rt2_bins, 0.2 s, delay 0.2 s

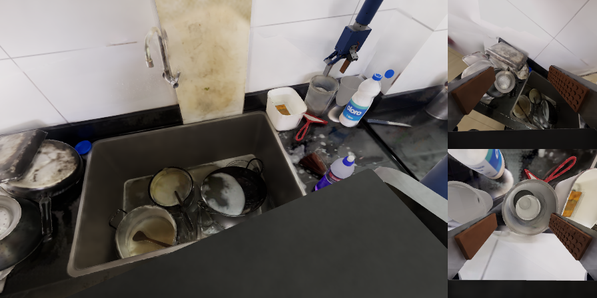R 549 -719 199, 4 6 -100, 5 100 6, 74. L 328 520 484, 80 -2 -60, 27 -88 40, 75. Base. Head -21 55. Camera 17 -23 730, 54 -21 -81, -38 -92 -1

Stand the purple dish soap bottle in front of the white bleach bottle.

0 126 132 129 129 129 127 0 128 128 128 128 128 128 0 128 128 128 128 128
